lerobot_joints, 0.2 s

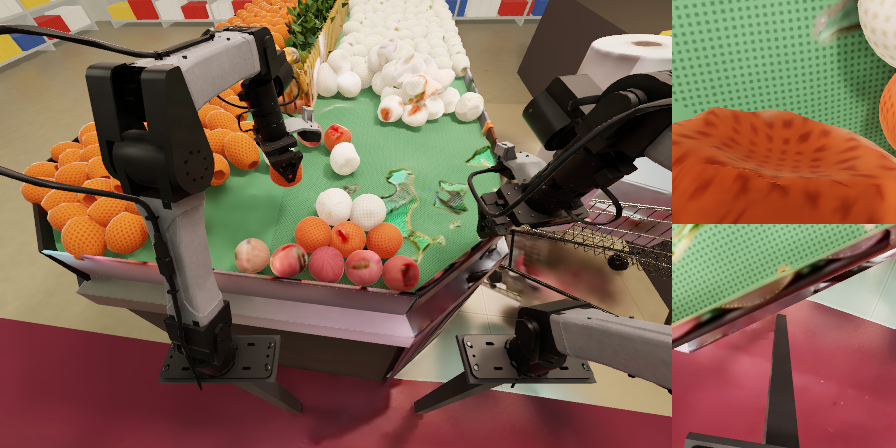R joints 10 58 59 -80 0 -1, 169 -242 135, 19 4 -98, 19 -98 -1, 94. L joints -14 114 108 -83 4 47, 369 178 114, -1 -6 -100, -87 -49 4, 81. Camera -121 36 511, 63 4 -78, 1 -100 -4
{"right_j1.pos": 10.5, "right_j2.pos": 58.1, "right_j3.pos": 59.3, "right_j4.pos": -79.6, "right_j5.pos": 0.0, "right_j6.pos": -0.9, "right_grip.pos": 99, "left_j1.pos": -13.7, "left_j2.pos": 114.5, "left_j3.pos": 108.2, "left_j4.pos": -83.0, "left_j5.pos": 3.8, "left_j6.pos": 46.8, "left_grip.pos": 86}

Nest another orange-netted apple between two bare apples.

{"right_j1.pos": 10.5, "right_j2.pos": 58.1, "right_j3.pos": 59.3, "right_j4.pos": -79.6, "right_j5.pos": 0.0, "right_j6.pos": -0.9, "right_grip.pos": 100, "left_j1.pos": -9.4, "left_j2.pos": 100.4, "left_j3.pos": 90.1, "left_j4.pos": -78.6, "left_j5.pos": 11.8, "left_j6.pos": 39.7, "left_grip.pos": 81}
